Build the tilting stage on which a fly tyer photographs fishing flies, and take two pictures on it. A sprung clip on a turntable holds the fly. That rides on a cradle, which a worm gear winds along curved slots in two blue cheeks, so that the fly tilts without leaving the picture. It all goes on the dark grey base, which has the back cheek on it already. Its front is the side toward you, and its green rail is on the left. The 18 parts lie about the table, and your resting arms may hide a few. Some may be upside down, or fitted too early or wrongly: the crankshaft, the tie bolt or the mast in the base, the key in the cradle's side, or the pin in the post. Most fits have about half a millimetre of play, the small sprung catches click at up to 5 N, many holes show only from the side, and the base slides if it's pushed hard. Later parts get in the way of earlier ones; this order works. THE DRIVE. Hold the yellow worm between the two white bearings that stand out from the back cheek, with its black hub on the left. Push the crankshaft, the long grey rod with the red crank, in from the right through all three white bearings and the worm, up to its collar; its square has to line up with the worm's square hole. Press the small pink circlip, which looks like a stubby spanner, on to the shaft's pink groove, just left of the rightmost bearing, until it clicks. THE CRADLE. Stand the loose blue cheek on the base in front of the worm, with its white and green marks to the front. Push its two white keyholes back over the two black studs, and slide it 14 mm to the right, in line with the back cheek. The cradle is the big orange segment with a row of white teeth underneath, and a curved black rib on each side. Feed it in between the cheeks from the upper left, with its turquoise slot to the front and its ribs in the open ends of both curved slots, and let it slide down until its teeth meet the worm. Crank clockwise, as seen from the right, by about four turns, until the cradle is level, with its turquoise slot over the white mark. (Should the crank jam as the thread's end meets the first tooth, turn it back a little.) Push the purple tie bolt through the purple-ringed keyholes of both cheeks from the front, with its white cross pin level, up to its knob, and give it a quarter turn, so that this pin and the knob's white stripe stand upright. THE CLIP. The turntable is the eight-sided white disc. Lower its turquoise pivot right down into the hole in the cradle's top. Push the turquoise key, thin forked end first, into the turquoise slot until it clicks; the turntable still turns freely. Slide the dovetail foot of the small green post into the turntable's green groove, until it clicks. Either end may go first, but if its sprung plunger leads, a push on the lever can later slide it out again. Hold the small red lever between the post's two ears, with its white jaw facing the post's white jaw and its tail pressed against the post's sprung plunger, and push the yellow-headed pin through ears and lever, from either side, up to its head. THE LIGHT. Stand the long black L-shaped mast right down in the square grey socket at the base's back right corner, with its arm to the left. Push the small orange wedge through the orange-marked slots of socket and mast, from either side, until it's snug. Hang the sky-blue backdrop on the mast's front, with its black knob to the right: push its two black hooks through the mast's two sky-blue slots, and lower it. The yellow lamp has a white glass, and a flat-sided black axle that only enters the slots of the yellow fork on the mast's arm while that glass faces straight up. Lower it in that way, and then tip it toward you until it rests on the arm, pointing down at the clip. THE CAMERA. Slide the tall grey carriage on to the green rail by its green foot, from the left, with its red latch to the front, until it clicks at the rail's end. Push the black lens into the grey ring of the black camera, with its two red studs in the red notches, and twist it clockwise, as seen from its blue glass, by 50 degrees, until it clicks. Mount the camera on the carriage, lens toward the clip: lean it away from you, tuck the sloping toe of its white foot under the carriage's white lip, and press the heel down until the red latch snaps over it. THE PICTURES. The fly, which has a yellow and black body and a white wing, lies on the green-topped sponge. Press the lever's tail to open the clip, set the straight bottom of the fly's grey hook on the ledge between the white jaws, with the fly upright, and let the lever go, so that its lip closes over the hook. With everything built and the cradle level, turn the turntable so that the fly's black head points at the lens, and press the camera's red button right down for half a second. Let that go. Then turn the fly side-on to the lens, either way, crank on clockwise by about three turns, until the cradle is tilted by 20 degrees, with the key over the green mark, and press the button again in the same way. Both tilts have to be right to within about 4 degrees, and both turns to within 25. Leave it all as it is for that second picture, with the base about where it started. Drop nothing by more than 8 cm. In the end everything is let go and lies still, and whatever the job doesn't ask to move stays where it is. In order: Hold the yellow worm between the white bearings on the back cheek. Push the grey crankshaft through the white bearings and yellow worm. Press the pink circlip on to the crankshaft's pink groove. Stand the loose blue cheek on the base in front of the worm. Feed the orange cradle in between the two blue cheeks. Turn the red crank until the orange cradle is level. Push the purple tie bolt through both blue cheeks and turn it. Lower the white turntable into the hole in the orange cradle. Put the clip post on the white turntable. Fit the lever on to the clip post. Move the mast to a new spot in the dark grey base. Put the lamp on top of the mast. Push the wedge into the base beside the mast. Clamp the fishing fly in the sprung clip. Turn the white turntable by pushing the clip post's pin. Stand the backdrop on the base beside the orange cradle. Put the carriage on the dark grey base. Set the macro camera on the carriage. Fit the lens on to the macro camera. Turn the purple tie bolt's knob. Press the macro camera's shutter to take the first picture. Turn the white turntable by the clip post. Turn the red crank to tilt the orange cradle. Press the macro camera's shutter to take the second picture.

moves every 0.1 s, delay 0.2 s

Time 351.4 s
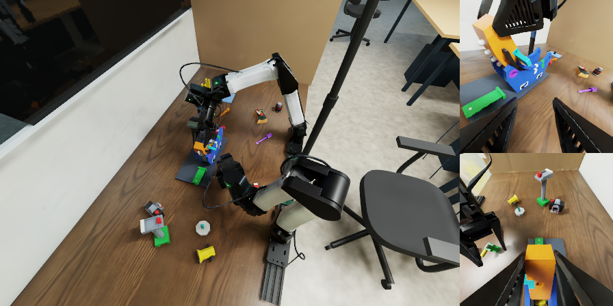C551 R472651376473565428406498533041 L496664367470525592591480535052

R497509502512501497500
R497510503512501497500
R498511505513502497500
R498511505512501497500
R498511505513501497500
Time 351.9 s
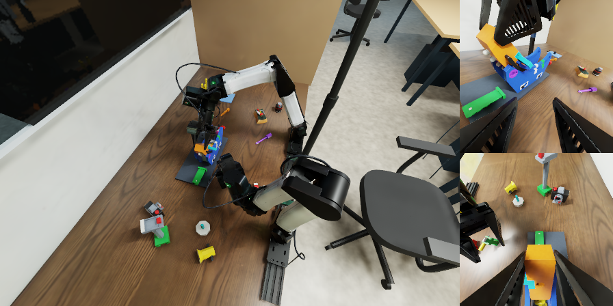C551 R472655376477575438405498532041 L496664367470525592591480535052

R498510505513501497500
R498511506513501497500
R498508505509501498500
R498507505509501498500
R498507505510501498500
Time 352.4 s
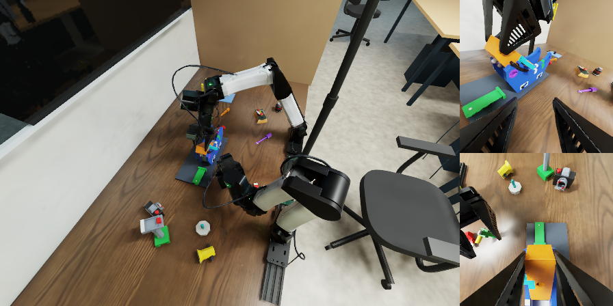C551 R473659377481584449405498532041 L496664367470525592591480535052

R498508505510501498500
R498507505509501498500
R498507505509501498500
R498507505509501498500
R498506504507501499500
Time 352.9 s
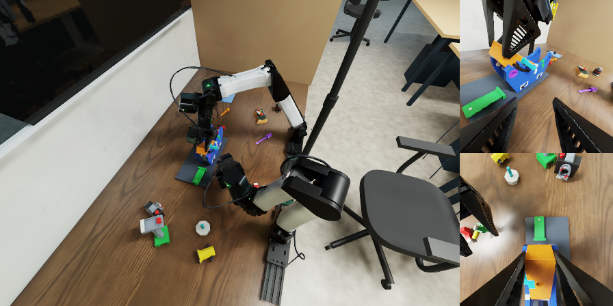C551 R473661379483588457405498532041 L496664367470525592591480535052

R498504504505501500500
R498503503503501500500
R500503503503501499500
R500503503503501499500
R500503503503501499500
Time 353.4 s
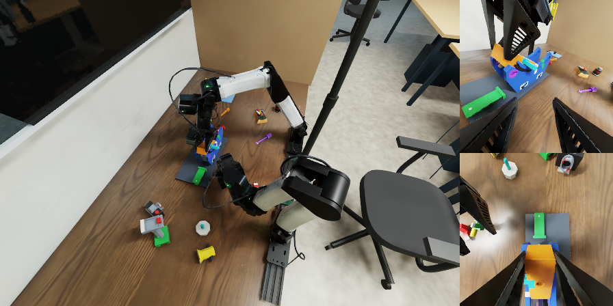C551 R473662379484590460405498532041 L496664367470525592591480535052

R499502503
R498502502
R498501502
R499501502
R499501502
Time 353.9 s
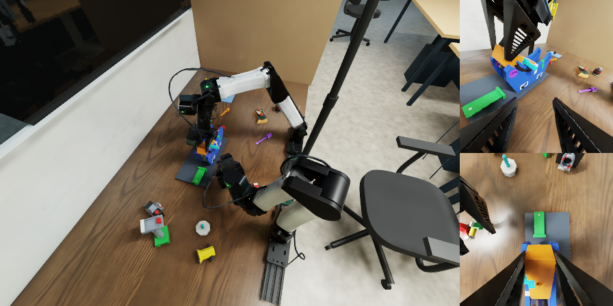C551 R473662379485591461405497532041 L496664367470525592591480535052

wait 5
R500500501
R501500501
R501500501500500500514
R501500501500500500512
R502500500500500500505
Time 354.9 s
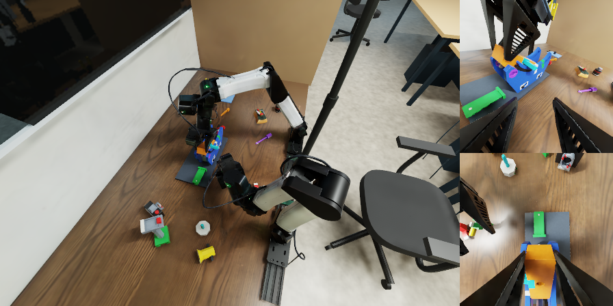C551 R473662380484591462405497532047 L496664367470525592591480535052

R502499500
R502499499
R502499499
R502494502
R503490505
R503480509
R501471510
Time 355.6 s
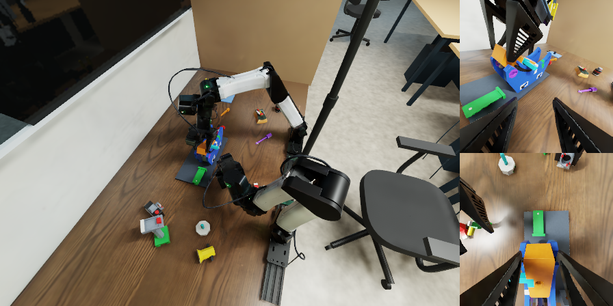C551 R474662380486592463405498533053 L496664367470525592591480535052

R498467511498500504500
R498467512498500504500
R497475509497499505500
R496482505497499505500
R497488503498498504500
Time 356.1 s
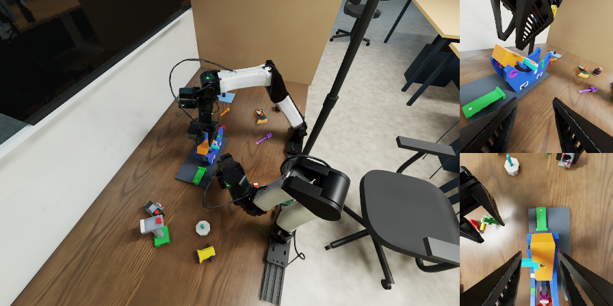C551 R476655383487592464406500534053 L496664367470525592591480535052

R499488502498498503500
R498488501497499504500
R497489501497499504500
R500490502498499502500
R500490501
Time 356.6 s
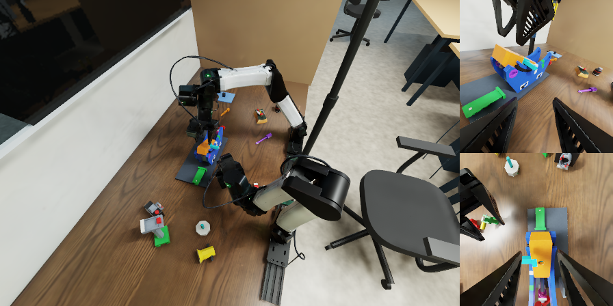C551 R475654384487592463406500533053 L496664367470525592591480535052

R499491500
R500493499
R500495500
R500495500
R500496500
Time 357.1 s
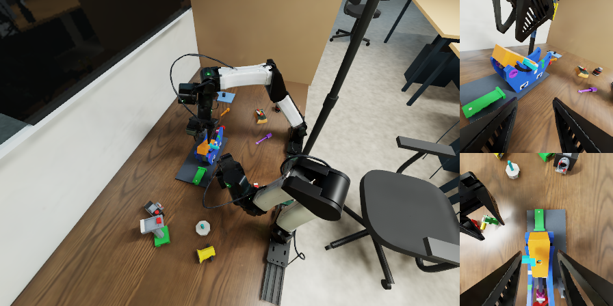C551 R475653384485591462405498532053 L496664367470525592591480535052

R500498500
hold
hold
hold
R503495511499500502500 L501495512499499497500
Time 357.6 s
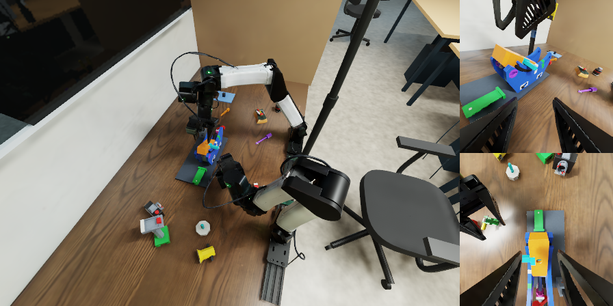C551 R475652384484591461405497532053 L496664367470525592591480535052

R505490522499500505500 L503489523498498494500
R509484531499499506500 L502480533498496492500
R508483534499498508500 L497475536498492491500
R509485532499497507500 L495476537498490490500
R510488532499497506500 L494477535498489491500
R511488532499496506500 L494479533498488492500
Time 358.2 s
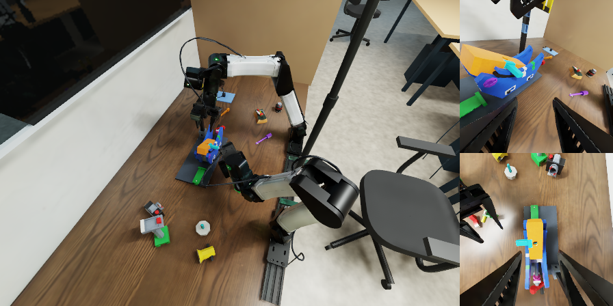C551 R477643396475588461407489534053 L500660381476535590589471535052

R512488532499496506500 L494482531497488492500
R514490532499496506495 L493489525497489493500
R516492532499495506495 L492492520498491495500
R517495531499495505495 L493496516498492496500
R518503532499495505495 L495499511498494497500
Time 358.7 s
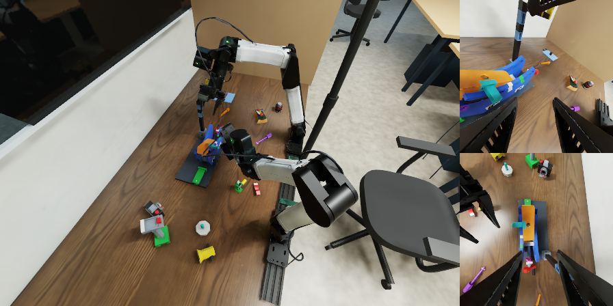C551 R481634412465585460408478533049 L501652393472540587583465543052

R520510532499495505495 L495501506499495498500
R515513523500495503495 L495502502499496499500
R512521520500495503495 L496503502499497499500
R512531519499495502495 L497503502
R514535521498496500495 L497503502
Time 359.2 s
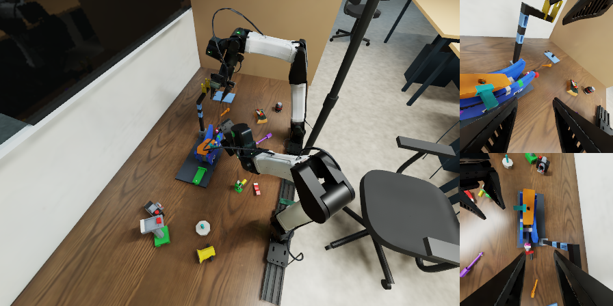C551 R488633425459582459410471531040 L501651395470541586581463546052

R513539520497497498495 L498502502
R510541518497497497495 L499501502
R510543517497497497495
R507546518496497495500
R505550518494497493500
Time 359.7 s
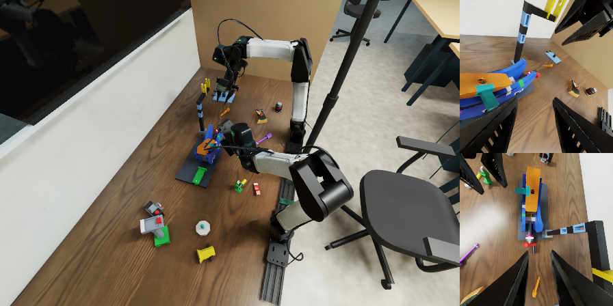C551 R493645435459581458409471531031 L500652396468542585580463548052

R503555518493498492500
R501560517491498490500
R499559516491498489500
R498556515491498489500
R497540509493499493500
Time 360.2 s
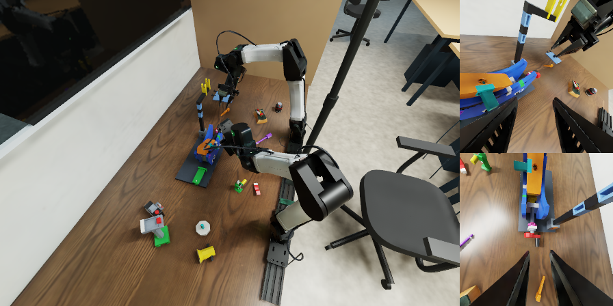C551 R494660443465581452407479532030 L500652396468542585580463548052

R495532505494499494500
R493529501494499494500
R493533500493499493500
R496534499493500492500
R498528498494500493500
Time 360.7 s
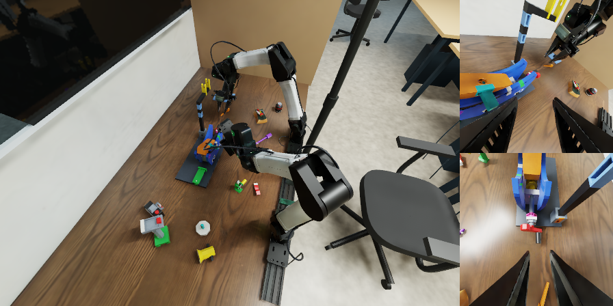C551 R491670447470580448406486532030 L500652396468542585580463548052

R498524497494500494500
R498523495495500494500
R499525494495500494500
R499525493495500494500
R498525493494500494500
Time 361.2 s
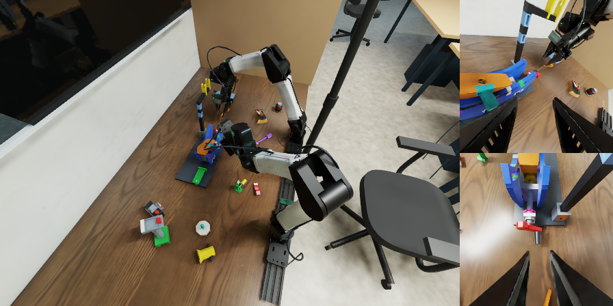C551 R490674447473579445406490532030 L500652396468542585580463548052

R497524494495500494500
R498522494495500495500
R500519494496500495500
R500517494496500495500
R500517494497500495500
